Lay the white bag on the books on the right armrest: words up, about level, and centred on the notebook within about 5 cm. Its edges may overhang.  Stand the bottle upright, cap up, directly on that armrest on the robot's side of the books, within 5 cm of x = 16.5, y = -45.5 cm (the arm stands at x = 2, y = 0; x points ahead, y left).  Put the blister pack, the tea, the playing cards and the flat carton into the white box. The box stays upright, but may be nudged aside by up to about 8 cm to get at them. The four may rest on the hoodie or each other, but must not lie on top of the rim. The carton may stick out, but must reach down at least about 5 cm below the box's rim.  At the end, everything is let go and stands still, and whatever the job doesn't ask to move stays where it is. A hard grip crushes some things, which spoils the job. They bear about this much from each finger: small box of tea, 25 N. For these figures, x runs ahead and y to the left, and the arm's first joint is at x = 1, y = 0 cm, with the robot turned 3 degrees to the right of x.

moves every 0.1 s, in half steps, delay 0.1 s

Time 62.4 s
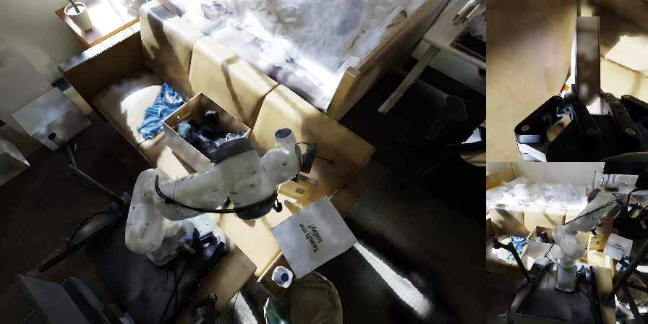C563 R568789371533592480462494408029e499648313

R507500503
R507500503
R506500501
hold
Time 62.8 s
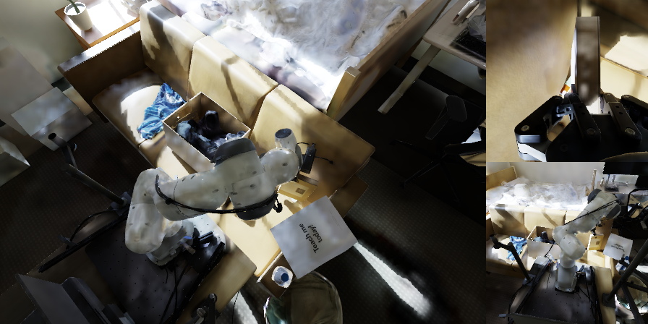C563 R569789371533592480462494408029e499648313

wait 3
R490478506
R481458512
R461412524
R442370529
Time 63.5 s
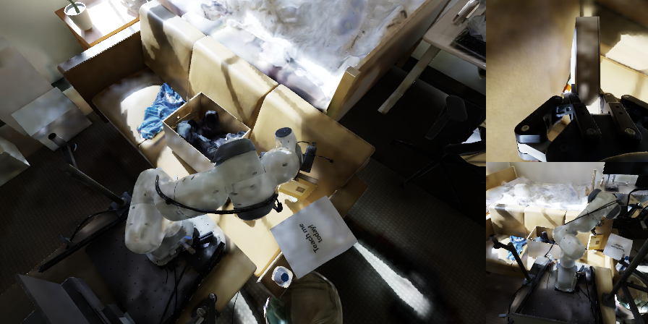C563 R569787374533593482462496408029e497646312

R421332532
R409308535
R398308544494502501490
R390316550491504501490
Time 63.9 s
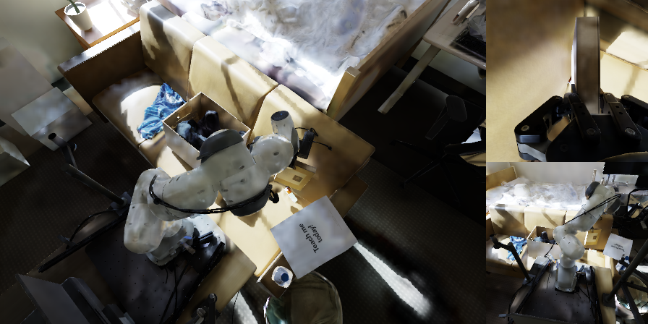C563 R561768383532593483461497408029e491636312

R383344566490508504490
R378368580489510505490
R379402601488514507490
R382428620489518509490
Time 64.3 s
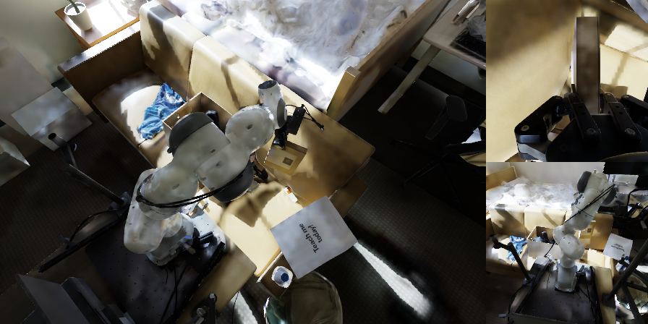C563 R543743398529593479458492409029e479624318

R389448640490522511490
R393462654493526511490
R394474662494528513490
R395482669493530516490
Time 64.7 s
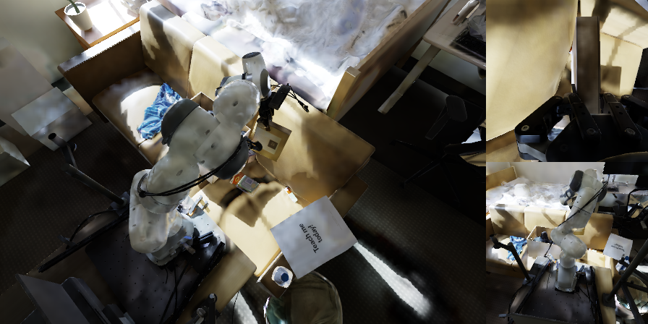C563 R528735416526593473452487413029e476625329

R394492667493528516490
R391500666493526516490
R384512662494522513490
R374520658495518510490
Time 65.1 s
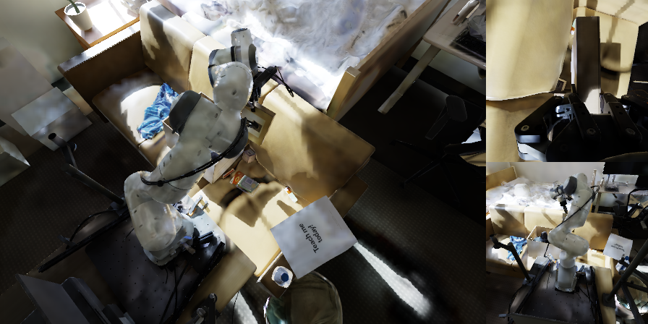C563 R511732440519593468445483418029e475637347

R371536648496514509490
R371546641497510507490
R399578607499510506490
R428606578498508504490
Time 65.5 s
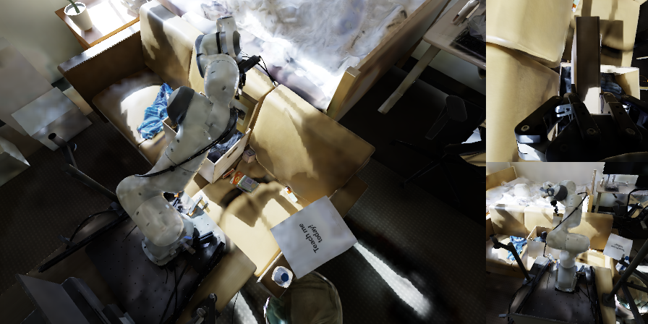C563 R490737463514593467443480420029e466654367

R462626545497508502490
R483632525497508499490
R492616517499506498490
R490598518
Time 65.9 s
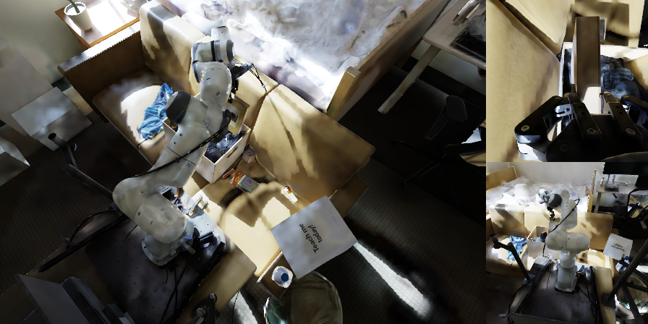C563 R485756467512593465442478422029e460667375

R490568518
R490550518
R491544515
R492546514
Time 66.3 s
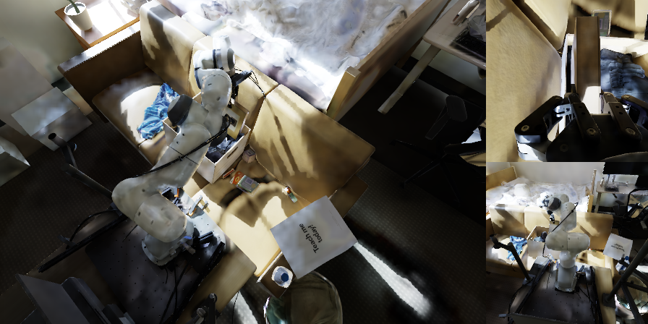C563 R484763468511593465442477422029e459673377

R494542513
R496540512
R498536508
R500534507
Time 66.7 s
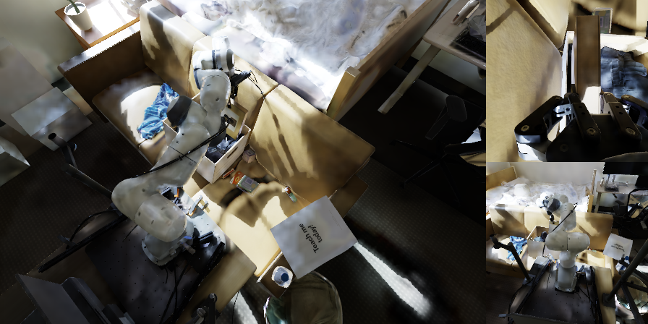C563 R483764469511593465441477422029e458675377

R500534507
R500532507
R500532507
R500532507
R500522507
R500510507
R500510507502500496531
R500510507502500496531
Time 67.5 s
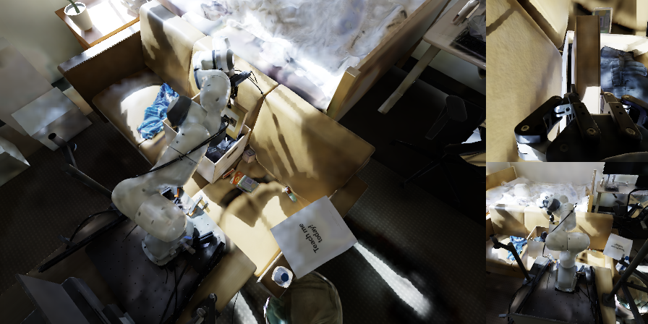C563 R483764469511593465441478422030e458675377

R500510507502500496531
R497512507501500497522
R496512505501500497512
R493512504
